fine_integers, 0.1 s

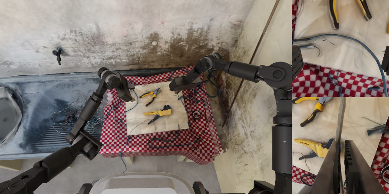R 574 -182 254, 7 28 -96, 26 -93 -26, 5. L 591 75 202, 9 -36 -93, -96 -28 2, 79. Camera 28 -23 1285, 45 1 -89, -2 -100 -2
57363,-18198,25424,-28394,-3556,-1589,474,59063,7534,20189,22985,-17146,4268,7935

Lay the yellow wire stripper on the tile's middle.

57367,-18190,25428,-28394,-3553,-1589,29,54771,627,18820,21452,-18811,3150,7991
